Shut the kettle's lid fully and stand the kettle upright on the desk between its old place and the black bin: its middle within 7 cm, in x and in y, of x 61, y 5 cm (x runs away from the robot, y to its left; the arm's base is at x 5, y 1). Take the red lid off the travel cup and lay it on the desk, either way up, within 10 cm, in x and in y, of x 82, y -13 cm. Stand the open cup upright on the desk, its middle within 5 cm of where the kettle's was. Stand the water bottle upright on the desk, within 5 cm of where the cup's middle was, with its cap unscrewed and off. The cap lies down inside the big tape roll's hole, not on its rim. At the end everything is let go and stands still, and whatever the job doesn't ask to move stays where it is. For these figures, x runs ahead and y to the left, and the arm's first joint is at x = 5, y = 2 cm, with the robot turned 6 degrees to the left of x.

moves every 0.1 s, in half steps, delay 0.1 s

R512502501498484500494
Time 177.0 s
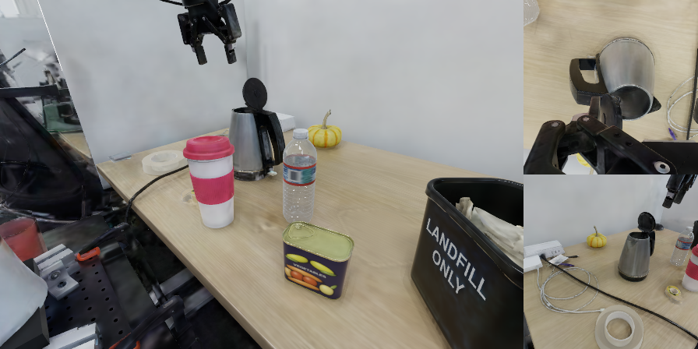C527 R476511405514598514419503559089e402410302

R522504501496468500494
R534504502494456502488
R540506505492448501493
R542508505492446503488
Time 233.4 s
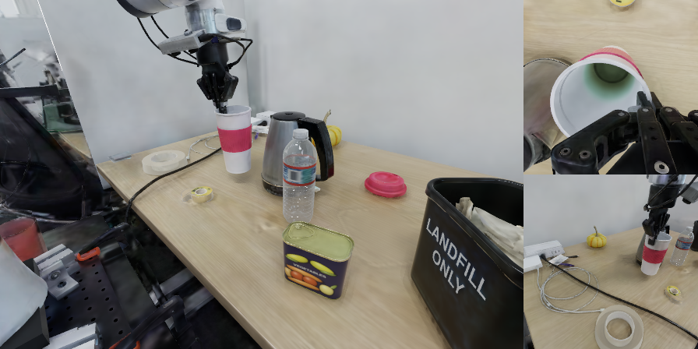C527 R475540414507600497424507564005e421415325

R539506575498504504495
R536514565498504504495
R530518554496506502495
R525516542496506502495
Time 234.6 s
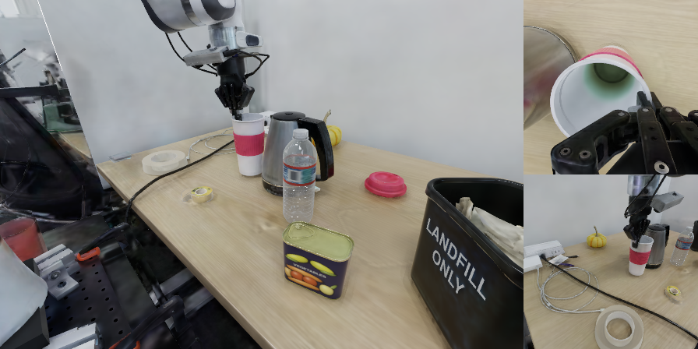C527 R482548425505600495424507564005e431422337

R506516522
R506512522
R507506520
R505504520
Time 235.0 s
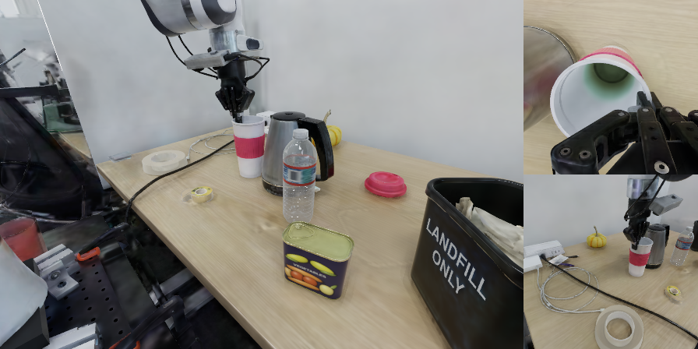C527 R483549425505600495424507564005e432423337

R505504520
R505504520502506498525
R505504520502506498525
R505504518500504500524
R503506512500502500515
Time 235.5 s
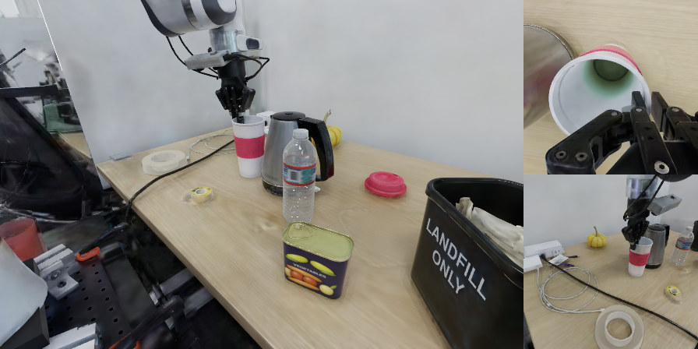C527 R483549426506600495425507565019e432423338

R502506506500502500506
hold
hold
hold
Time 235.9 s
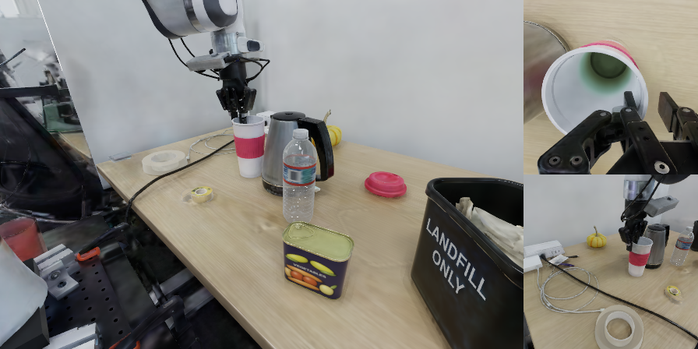C527 R483550428505600495425507566030e433424339

R498496498
R498496498
R498496498
R498496498
R498496498
R498496498
R498496498
R498496498
R498496498
R498498496
R498498496
R498500496
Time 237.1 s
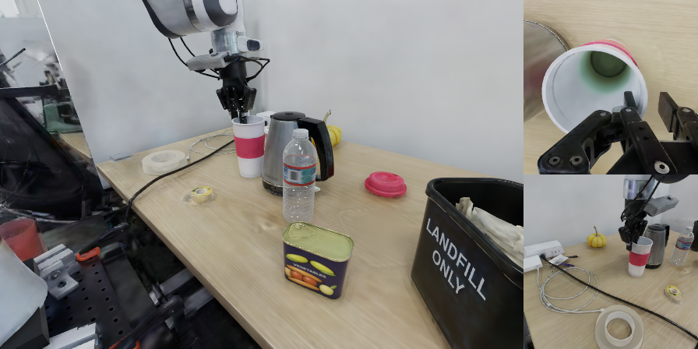C527 R483550428506600496425507566030e433424339

R498502496
R498502496
R498502496
R498502496
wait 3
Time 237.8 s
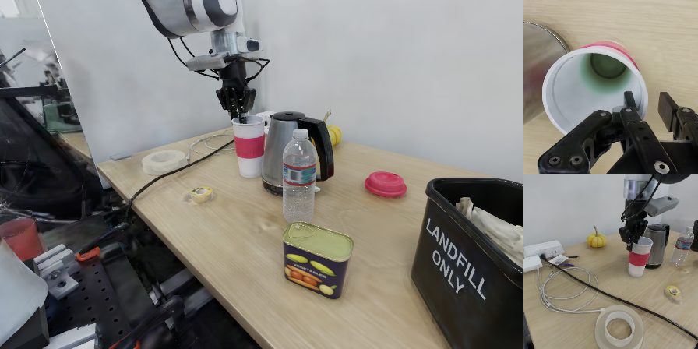C527 R483550428506600495425507566030e433424339

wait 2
R500474502
R498448502
R498424498
R498406494500504502500
R506408476502520506509
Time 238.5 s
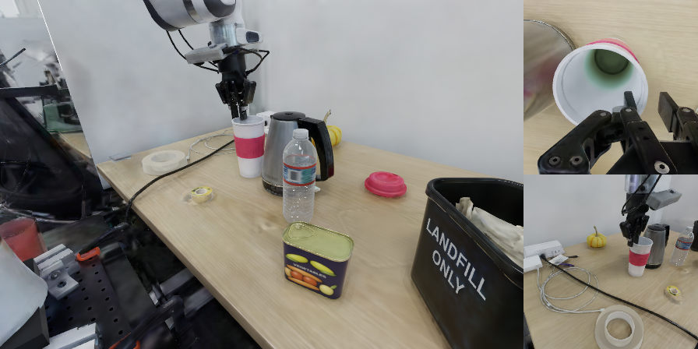C527 R484544427507600496426508566030e431422336

R515416461503536508509
R526430444507548511515
R533440432507552511507
R531454424507554511514
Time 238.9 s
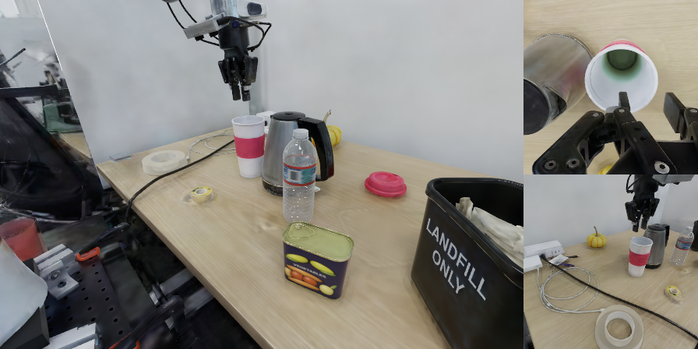C527 R487531422506600496437506578044e426418330

R529462420507554511507
R523472427507556509506
R518480435506556506500
R514488441504556506500
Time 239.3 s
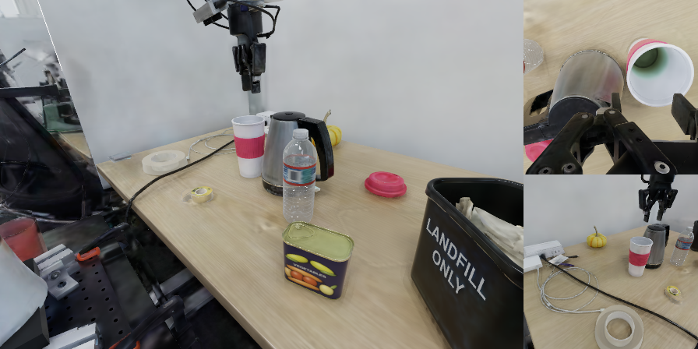C527 R494525410503600499461503592054e423415323

R514492445504556506500
R516496445504556506500
R520498443504558506500
R522500441504558504500
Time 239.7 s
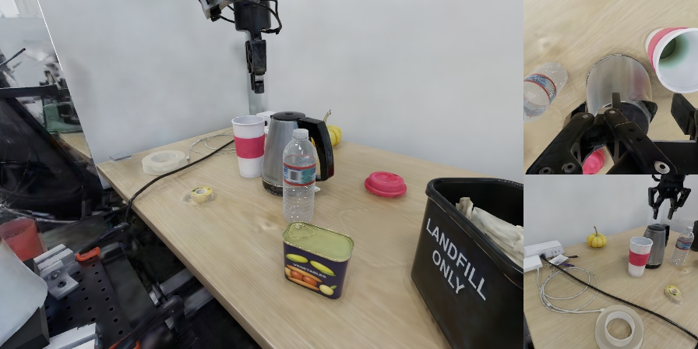C527 R498524401502600499488502599054e421413319

R524502439504558504500
R524502441504556504500
R526502442504556504500
R526502444504556502500
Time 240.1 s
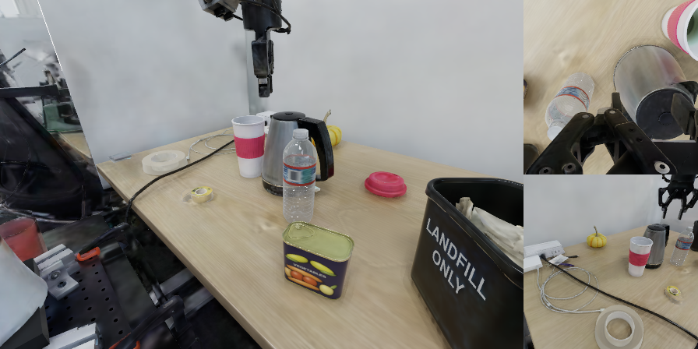C527 R503525390502600498517502599054e420413316

R526500444506558502500
R528500446506558502500
R530500446506558502500
R530502446506556502500
